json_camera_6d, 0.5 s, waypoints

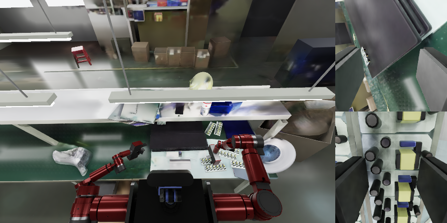R 395 437 1262, 2 68 73, -12 -72 68, 41. L -207 313 1224, 58 -4 81, -39 86 32, 45. Camera 1258, -2 -68 -73
{"right": {"position": [0.395, 0.437, 1.262], "rotation": [-0.992, 0.101, -0.070, -0.121, -0.722, 0.681], "gripper": 0.041}, "left": {"position": [-0.207, 0.313, 1.224], "rotation": [0.714, 0.504, -0.486, -0.389, 0.863, 0.322], "gripper": 0.045}}

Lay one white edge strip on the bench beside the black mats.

{"right": {"position": [0.321, 0.390, 1.221], "rotation": [-0.978, 0.098, -0.185, -0.196, -0.736, 0.648], "gripper": 0.000}, "left": {"position": [-0.112, 0.327, 1.189], "rotation": [0.586, 0.614, -0.529, -0.385, 0.785, 0.485], "gripper": 0.046}}
